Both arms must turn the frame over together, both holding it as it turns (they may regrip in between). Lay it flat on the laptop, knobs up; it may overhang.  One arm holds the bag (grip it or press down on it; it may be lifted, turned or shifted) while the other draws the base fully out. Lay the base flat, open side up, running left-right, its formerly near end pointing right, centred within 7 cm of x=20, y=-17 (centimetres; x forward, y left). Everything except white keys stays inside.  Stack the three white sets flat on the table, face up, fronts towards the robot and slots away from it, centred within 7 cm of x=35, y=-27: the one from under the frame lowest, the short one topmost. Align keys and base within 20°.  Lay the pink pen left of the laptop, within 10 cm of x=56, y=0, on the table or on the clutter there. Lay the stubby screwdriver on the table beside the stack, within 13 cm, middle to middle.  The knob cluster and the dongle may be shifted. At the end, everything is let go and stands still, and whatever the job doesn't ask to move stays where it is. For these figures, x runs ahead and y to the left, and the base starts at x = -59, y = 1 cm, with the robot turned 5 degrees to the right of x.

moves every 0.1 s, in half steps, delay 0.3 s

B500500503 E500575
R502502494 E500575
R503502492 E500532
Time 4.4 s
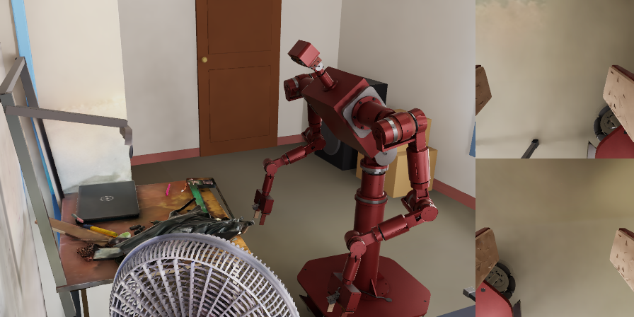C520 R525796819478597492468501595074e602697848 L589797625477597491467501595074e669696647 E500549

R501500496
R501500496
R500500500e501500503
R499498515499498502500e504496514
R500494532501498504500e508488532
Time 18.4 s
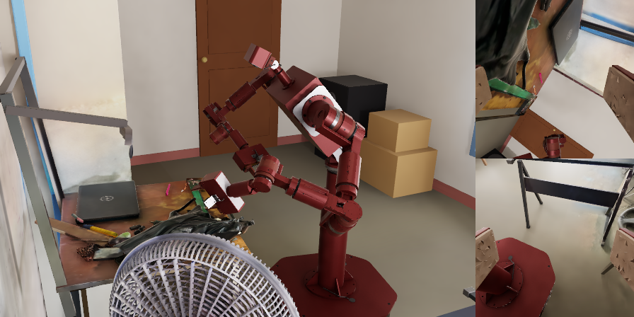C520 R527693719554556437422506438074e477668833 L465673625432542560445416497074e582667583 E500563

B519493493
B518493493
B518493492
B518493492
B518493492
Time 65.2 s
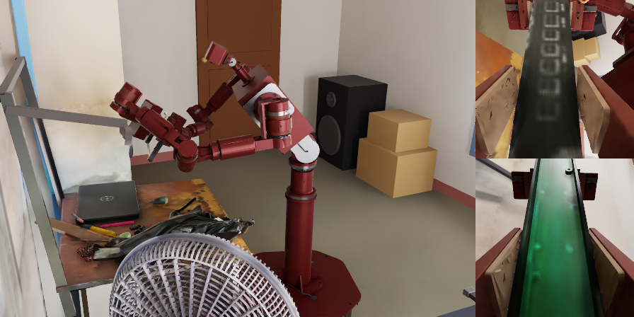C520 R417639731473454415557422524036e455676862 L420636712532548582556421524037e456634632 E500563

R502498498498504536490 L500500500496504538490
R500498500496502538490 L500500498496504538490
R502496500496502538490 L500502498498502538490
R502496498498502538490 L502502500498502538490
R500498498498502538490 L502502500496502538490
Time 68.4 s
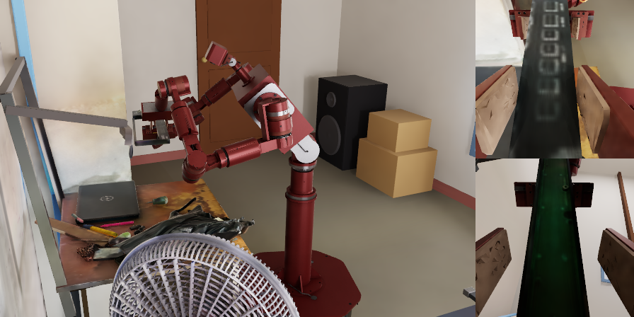C520 R417638730518442420597500522057e445664845 L421631712483562576597499522036e464638618 E500563

hold
hold
R506502505504498502500e495494510
R520510516515490510500e487484533
R539526534528482519500e480468560
R549546553542478524500e475454586
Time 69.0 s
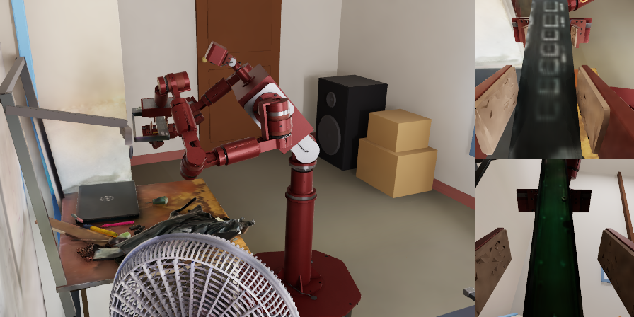C520 R417638731518443420597500523057e444663847 L421629712483562576597499522036e463636619 E500563

R551564575554476527500e477440604
R545578597561480528500e484428615
R537588614564486527500e496422622
R524586621562494524500e508424615
R516578622558500522500e519426606
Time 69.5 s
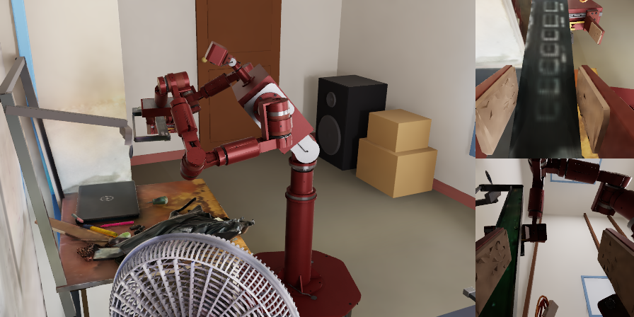C520 R429648744542479412591505542057e440652865 L421629712483562576597499522036e463636619 E500563

R509562611549504517500e525436589
R505544589535506514500e525452567
R501524554519504508500e516472540
R498510520508502503500e507490513
R500502504
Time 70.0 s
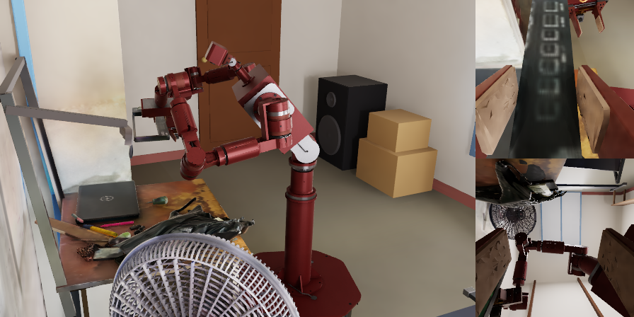C520 R435668773544533416589498546057e443635892 L421629712483562576597499522036e463636619 E500563

hold
hold
hold
L488512503502498500490e502508500
L453546506508494497490e508532501
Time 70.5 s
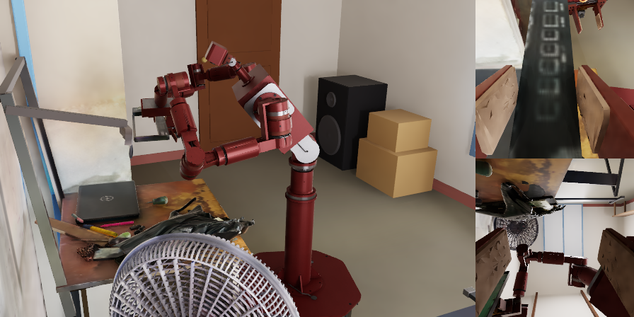C520 R435670778542539418590498545057e445631897 L421629712483562576598499522036e463637619 E500563

L411598503513490495490e518558502
L386652495511484495490e528576505
L382700478506480497490e536586505
L397732462498478498490e544586506
L428734451492480499490e546578506
L458698452490484501490e540562506
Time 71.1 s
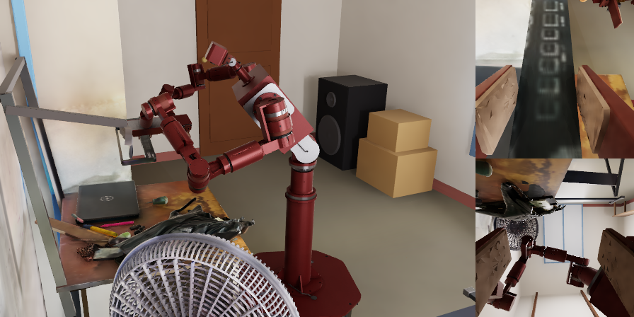C520 R435670778542539418590498545057e445631897 L401652713477556580595497530037e467648620 E500563

L483626466492490501490e526538503
L497550486e512514501
L500510498
hold
hold
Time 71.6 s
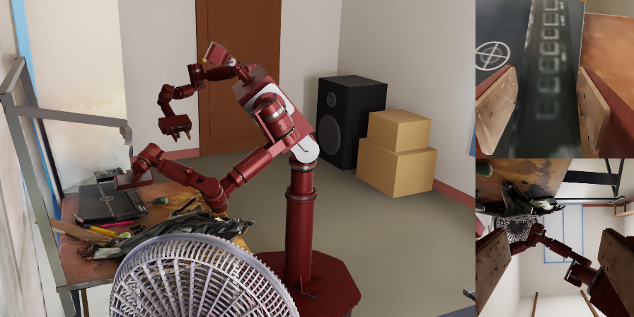C520 R435670778542539418590497545057e445631897 L387699702466561572590499543037e476664621 E500563

hold
L500506500
L500512500
L500516500
L502514500
L500512500
L500512500
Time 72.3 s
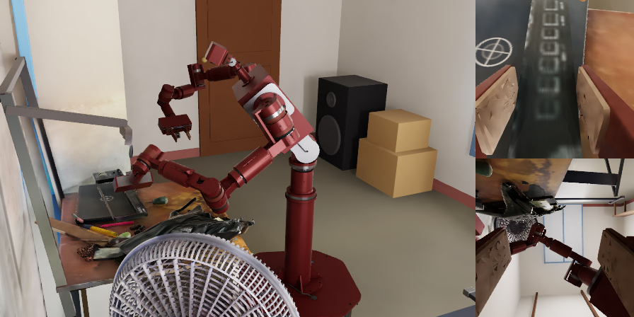C520 R435670778542539418590497544057e445631897 L387701702466561572590500543037e477664621 E500563

L500510500
L500508500
L500506502
L502506500
L502506500
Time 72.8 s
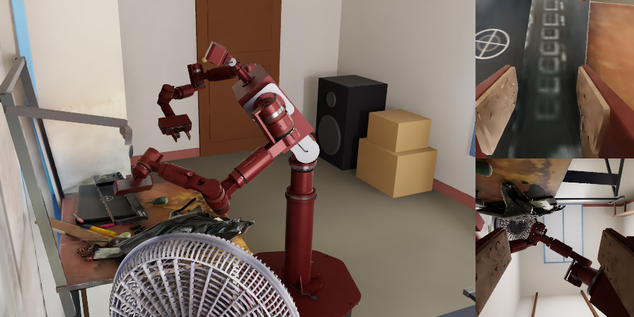C520 R435670778542539418590497544057e445631897 L387704701466561572590500543037e477666622 E500563

L500506500
L500506500
L500506500
L500506500
L500506500
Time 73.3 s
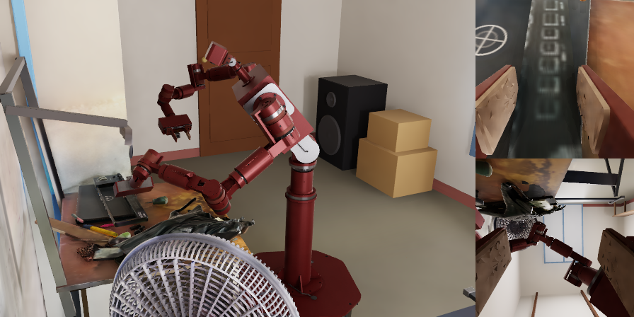C520 R435670778542539418590497544057e445631897 L387705702466561572590500543037e478666622 E500563

L500504500
L500504502
L500504500
L500506500
L500506500
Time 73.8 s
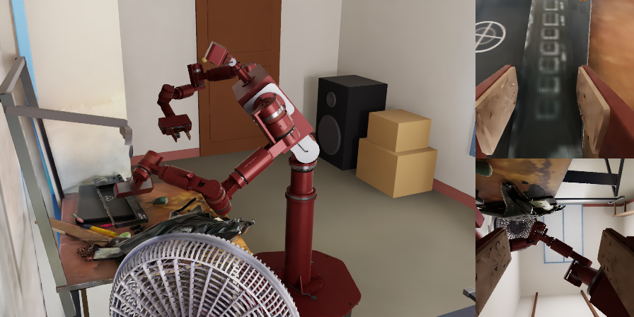C520 R435670778542539418590497544057e445631897 L387707702466561572590500543037e478667622 E500563

L500504500
hold
hold
hold
hold
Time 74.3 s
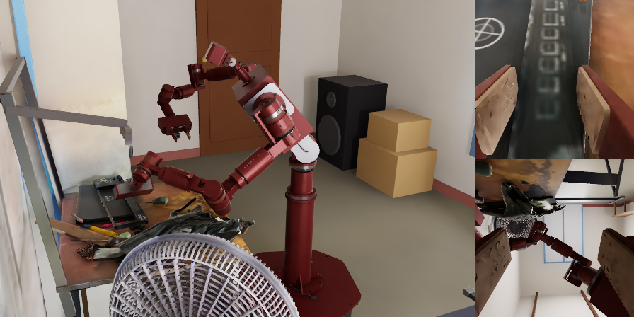C520 R435670778542539418590497544057e445631897 L387708701466561572590500543037e478667623 E500563

L500500500500500500518
L500498500500500500518
L502488500500500498511
L502478500
L500474500
L498472500
L498472500
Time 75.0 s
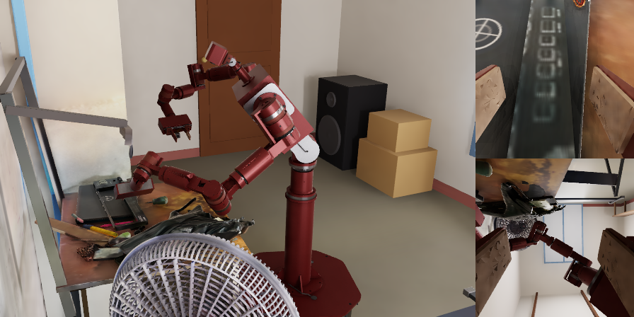C520 R435670778542539418590497544057e445631897 L387707702466561572590499543055e478667622 E500563

L500470500
L500474500
L500488498
hold
hold
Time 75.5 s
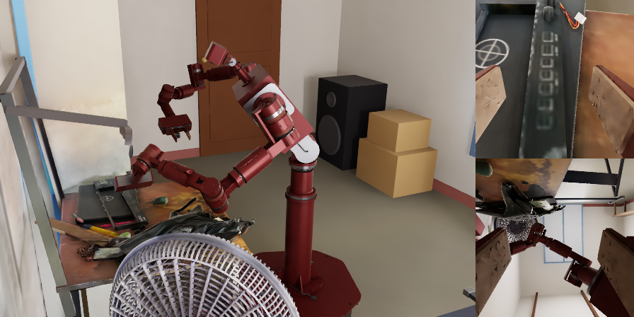C520 R435670778542539418590497544057e445631897 L387699703467561572591499542055e476664621 E500563

hold
L505500507496506504500e496498502
L524500522485522509500e487490509
L548502539473542513500e474480518
L568504545460560520500e463472525
L581504538451574523500e457462530
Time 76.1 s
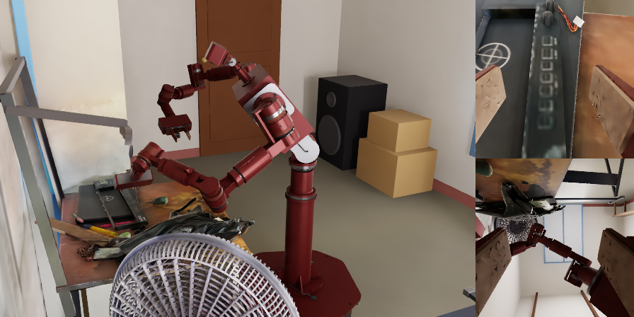C520 R435670778542539418590497545057e445631897 L388698703468562572592502539055e475663622 E500563

L586504523447582525500e454456536
L582500502443588527500e454450538
L572496481441588524500e456446540
L558488463442582520500e460446540
L543482454446576517500e466450537
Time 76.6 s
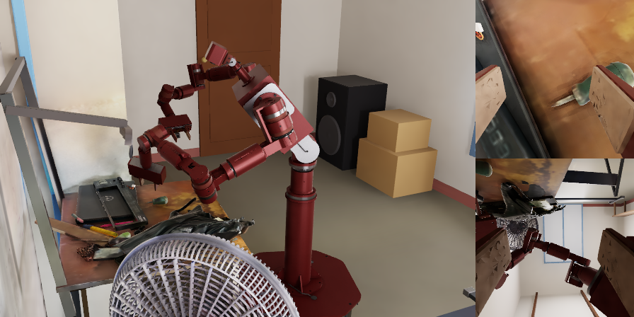C520 R435670778542539418589497545057e445631897 L408700711495585552592524470055e466654628 E500563

L529476455455562512500e475456532
L516478461465544509500e482466524
L507484475478526504500e490480515
L503494490492510501500e495492506
hold
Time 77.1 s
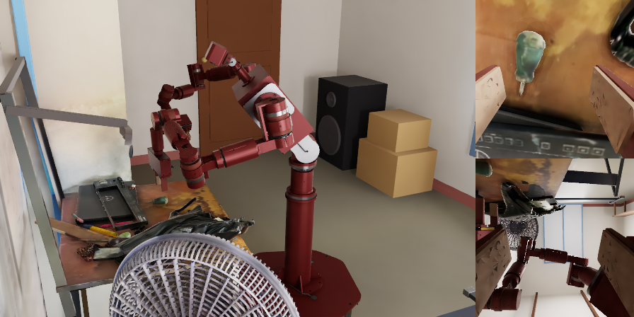C520 R435670778542539418589497545057e445631897 L421696700502600507546505411055e457642637 E500563

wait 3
B497503504
B494507508
B491510512
B488513512
B487514514
B486514515
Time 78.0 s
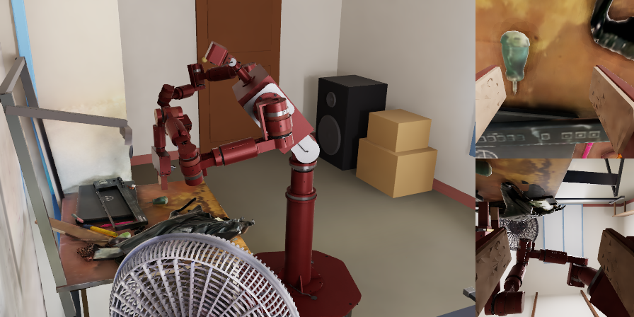C520 R435670778542539418589497545057e445631896 L423695698501600500538500407055e457640638 E500563

B486514515
B486514515
B486514515
B487514515
B487514515
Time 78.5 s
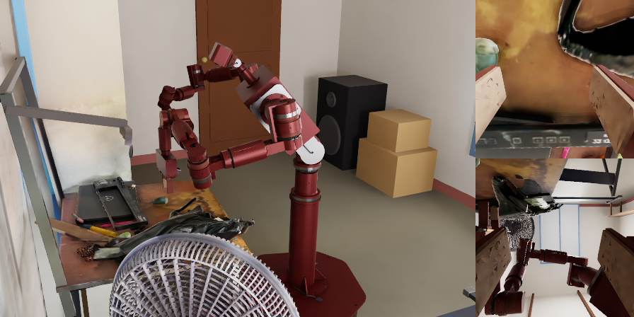C520 R439670769545539419588497548057e445631888 L429695689501600500541500409055e465640631 E500563

B487514515
B486514515
B486514514
B486514514
B486514515
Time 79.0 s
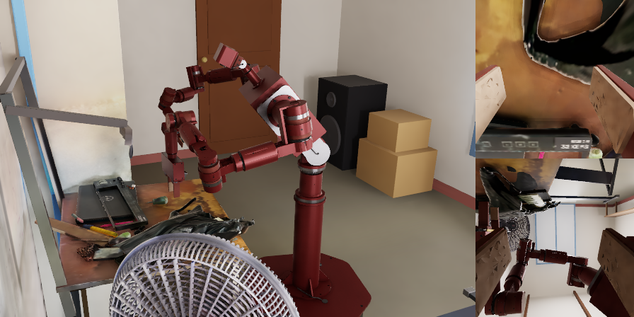C520 R444670760548539421586497551057e445631879 L437695680501600500544500410055e475640623 E500563

B487514515
B487514515
B487514515
B486514515
B486514515
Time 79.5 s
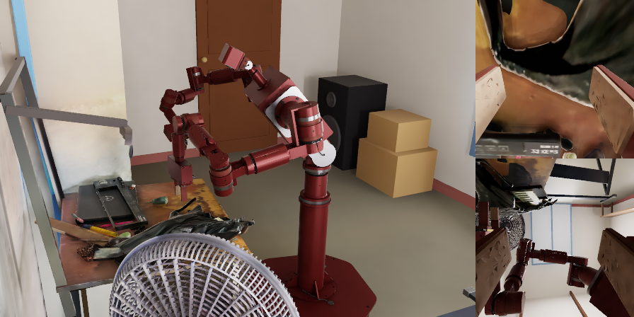C520 R449670752551539423584497554057e446631871 L444695671501600500548500412055e485640616 E500563

B486514514
B486515514
B487515515
B487514515
B487514515
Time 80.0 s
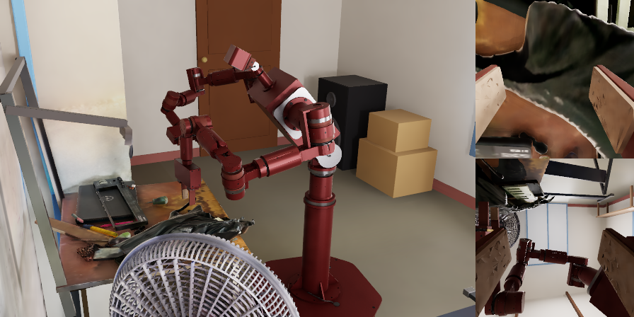C520 R454670744553539425582497557057e447631862 L453695663501600500551500414055e495640609 E500563

B486514515
B486514515
B486514515
B486514515
B487514515
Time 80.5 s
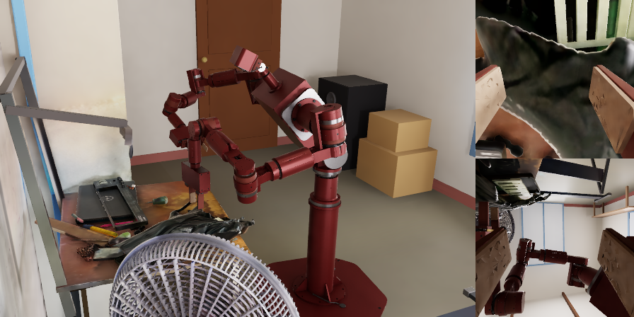C520 R459670735556539427580497560057e448631854 L461695655501600500554500416055e505640602 E500563

B487515514
B487515514
B487515514
B486514515
B486514515
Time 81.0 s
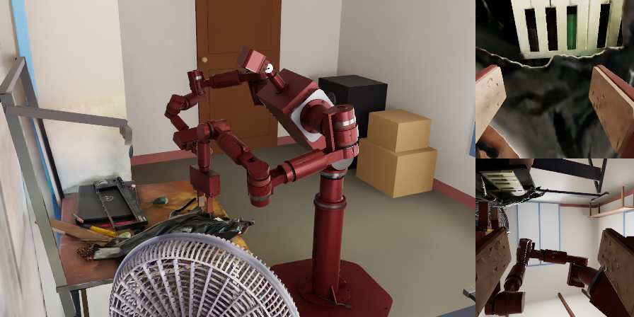C520 R465670727559539429578497563057e449631845 L470695647501600500557500418055e516640596 E500563

B486514515
B487514515
B487514515
B487514515
B487514515
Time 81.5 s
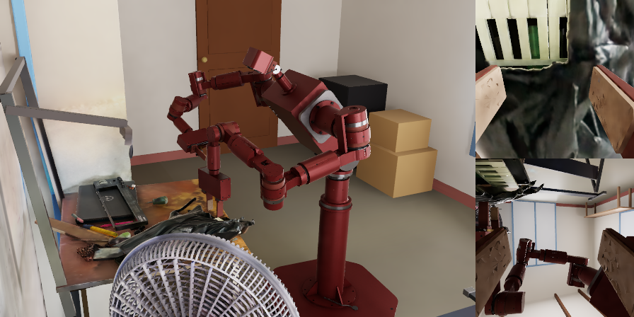C520 R471670720561539431576497565057e451631837 L478695640501600500560500420055e526640590 E500563

B487515515
B486515515
B486515515
B490511510
B493507506
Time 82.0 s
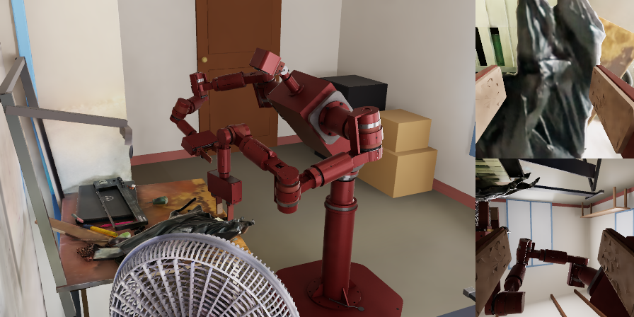C520 R477670712564539433573497568057e453631829 L488695632501600500563500422055e537640585 E500563

hold
hold
hold
hold
hold
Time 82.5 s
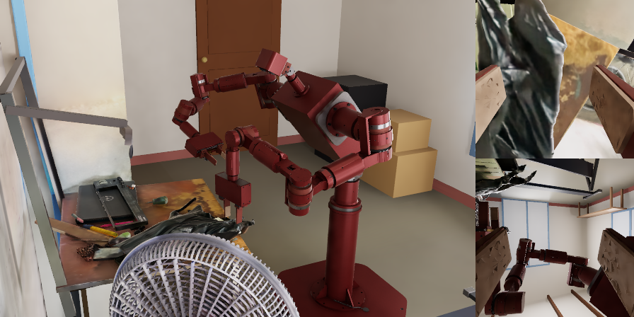C520 R482670707565539435571497570057e454631822 L494695627501600500565500424055e545640581 E500563

R501508494504498502500e498500490
R507528479512498503500e493504466
R513554460521498507500e490506439
R519576443527496512500e488508412
R524586430531496518500e492506388
R526592420534498523500e500504374
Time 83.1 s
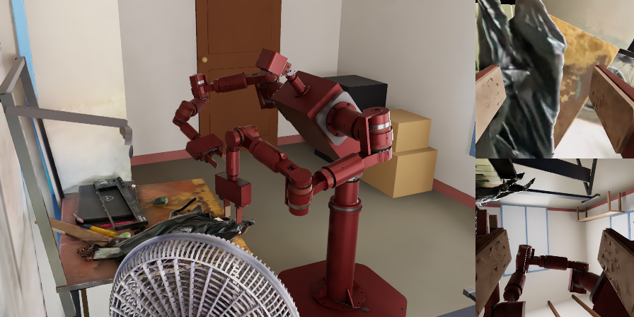C520 R483675704565544438571494570057e454632817 L494695628501600500565500424055e545640581 E500563

R524588414531498529500e511502365
R525578413528500532500e521498365
R526564411522502534500e531494372
R523546416516502533500e537492385
R520530428511502531500e537492405
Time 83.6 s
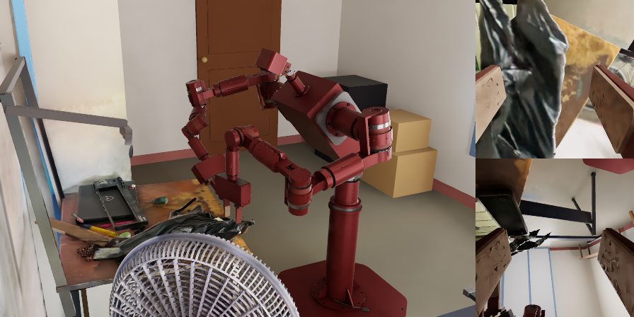C520 R488698685553572455573488567057e454633788 L494695628501600500564500423055e544640581 E500563

R516518444505502524500e532492431
R511510465501500513500e520496459
R506504487e509500484
hold
hold
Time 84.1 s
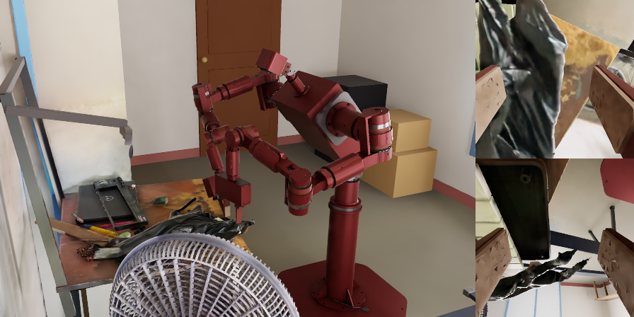C520 R494708666532587463577499564057e462631764 L494695628501600500564500424055e545640581 E500563

hold
hold
R501506498500500500473 L493508495500500500495
R502512494500500500473 L490518489500500500495
R502510496500500500491 L493516491
R502510494 L495518496
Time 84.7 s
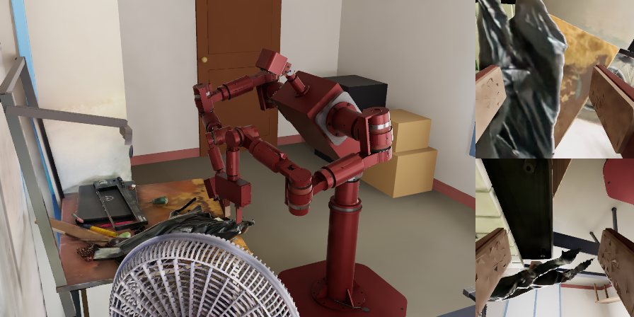C520 R493708665531588463577500564048e463631762 L494695627500600500564500423053e545640581 E500563

R502512494 L497522497
R504510495 L499522497
R502510496 L498520499
R502510496 L498520499
R502510496 L499518497
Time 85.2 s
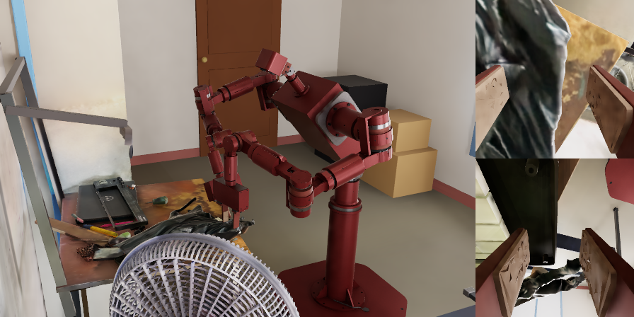C520 R494711664531588463577500564032e464633761 L492700626500600500564500423051e545642581 E500563

R502508496 L499516497
R503506497 L500514500
R502506496 L500514500
R501506498 L500512500
R501506498e504516500 L500512500
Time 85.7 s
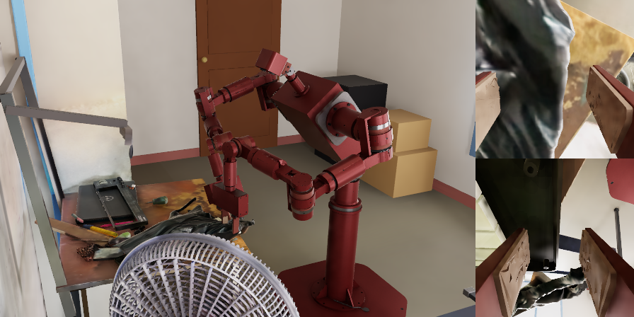C520 R494713663531588463577500564032e465635759 L491704626500600500564500423051e546644581 E500563

R501506498e505518498 L500510500
R502504496 L500508500
R501502498 L500506500
R503502499 L501508498
R503504499 L501508498
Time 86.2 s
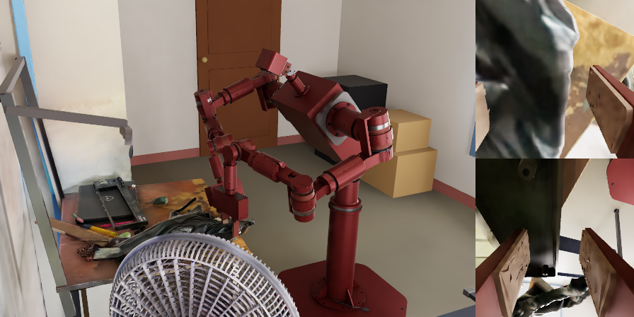C520 R494715662530588463577500564032e466637759 L491707626500600500564500423051e546645582 E500563

L500506500
R501502498 L500506500
R501502498 L500506500
R500504500 L500506500
L498504499
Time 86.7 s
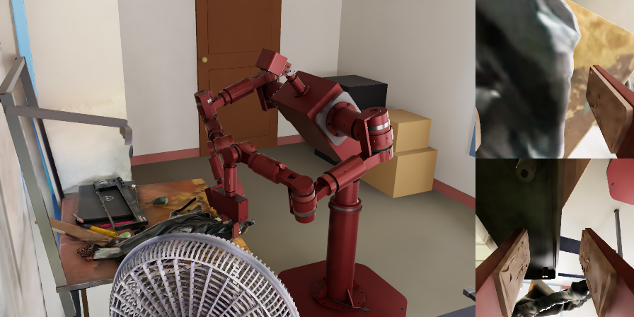C520 R495716662530588464577500564032e466638759 L491709625500600500564500423051e547646582 E500563

R501502498 L500504500
Re505514498 L500504500
R501502498e504514500 L500506500
R503504499 L500506500
L500506500
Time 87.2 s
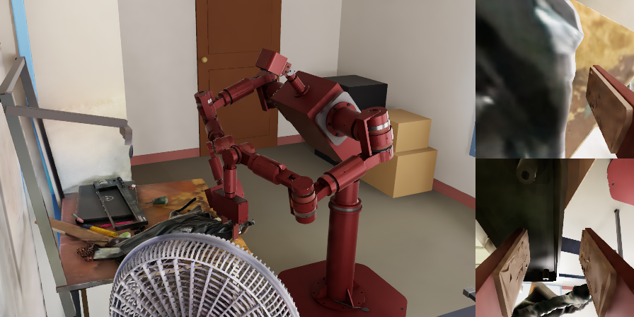C520 R494716662530588464577500564032e467638758 L491710625500600500564500423050e547647582 E500563

R500502500 L500504500
L500504500
hold
hold
hold
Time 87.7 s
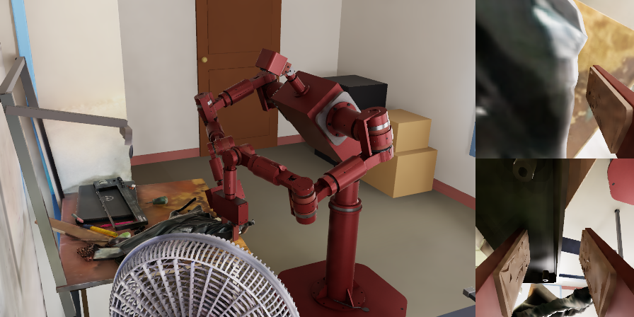C520 R495717662530588464577500564031e467640758 L491711625500600500564500423050e547647582 E500563

hold
R501500498500500500469 L500500500498500499460
R501500498500500500469 L500500500500500500460
R500500500500500500494 L500500500500500500472
R500500500500500500494 L501500498500500500473
R500500500500500500494 L500500500500500500474
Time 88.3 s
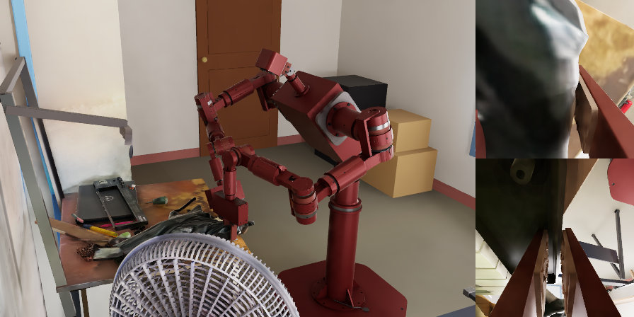C520 R495717662530588464577500564007e467640758 L491712625500600500564500423028e547648582 E500563

L499500502500500500474
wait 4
R509498508 L500500500
R519496517 L499500497
R520496520
R520496520
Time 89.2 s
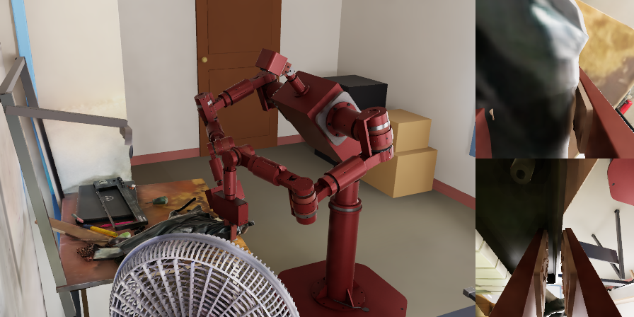C520 R495717662530588464577500564007e467640759 L491712625500600500564500423026e547648582 E500563

R514498513 L498500499
R511500516500496500494 L498500495
R513500521 L496500489500498500490
R514498523500494500494 L496500489
R514498523 L495500491
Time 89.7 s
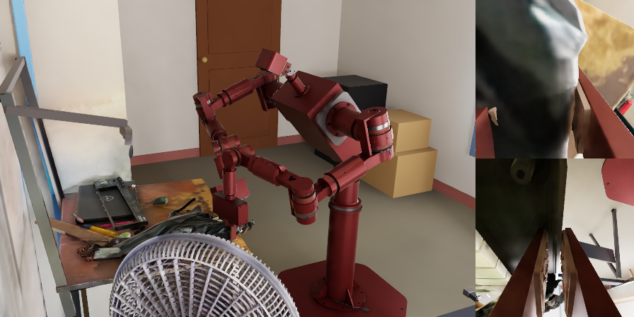C520 R500716666531588464577500564007e465640762 L491712625500600500564500423025e547648582 E500563

R514498523500496500494 L495500491500498500490
R516498524500494500494 L496500489500496500490
R514500523 L496500489
R514500523499496502494 L496500489500498500490
R509500515 L496500494
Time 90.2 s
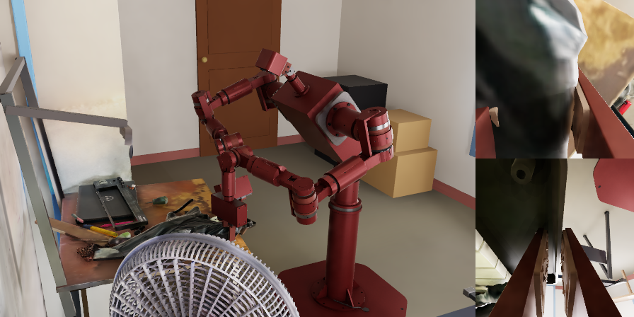C520 R504716672532588465574499567007e463639766 L490712623500600500565500424024e548647581 E500563

R502498516500494500494 L495500491500498500490
R499500523500492500494 L495500487500496500490
R499500528500492500494 L494500484
R498500530500492500494 L494500484500496500490
R498500530500492500494 L494500484498494499490
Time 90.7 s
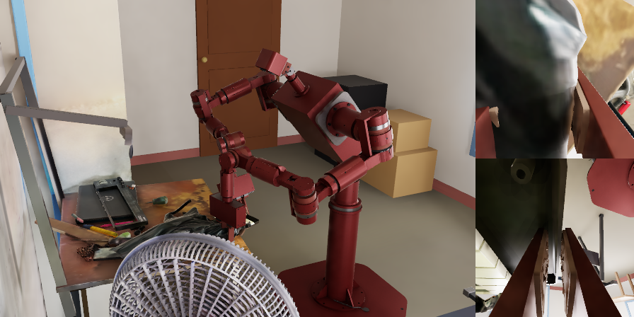C520 R506716678533588466571500570007e461639769 L489712621500600501566500425024e548647581 E500563

R498500530500492500494 L494500484
R499500528500492500494 L494502484500496500490
R497500527500494500494 L494502484
R497500516 L494500489
R493500517501496498494 L497500492500496500490
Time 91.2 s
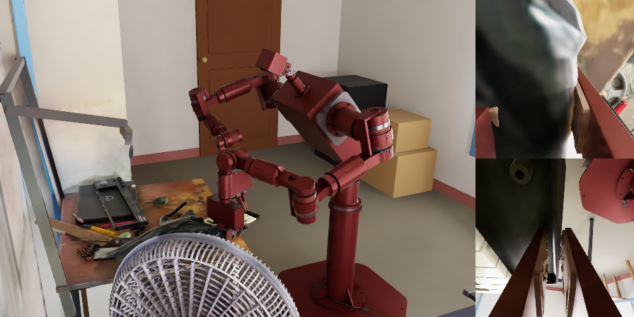C520 R506716685536588469565501576007e459638775 L487712617500600500569500427024e548646580 E500563

R490500524501494498494 L495500491
R488500528502494501494 L496500489
R487500525502494501494 L496500489500496500490
R487500525500494500494 L496500489
R486500527501496498494 L496500489
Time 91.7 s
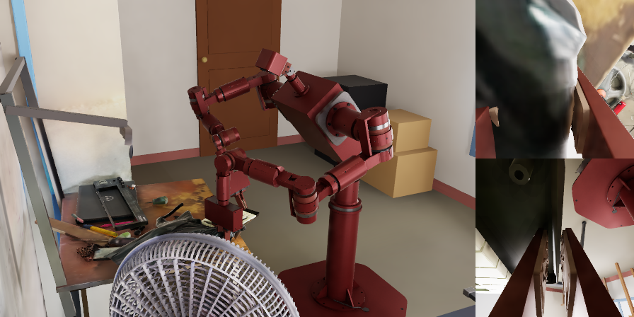C520 R504716691538588471559501581007e457638780 L486712615500600501570500429024e548646580 E500563

R486500527501496498494 L496500489500496500490
R487500525502494501494 L497500488
R487500525502496501494 L496500489
R488500528501496498494 L497500492
R488500528501496498494 L499500493499498497490
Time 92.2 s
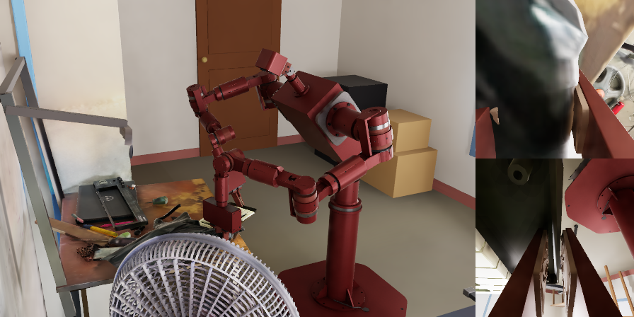C520 R501716698540588474553501585007e455636785 L485712612500600501572501430024e548645580 E500563

R488500528502496501494 L499500493
R489500526502496501494 L497500492500496500490
R487498525501496498494 L497500492
R487498525501494498494 L498500495
R489500526500494500494 L498500495
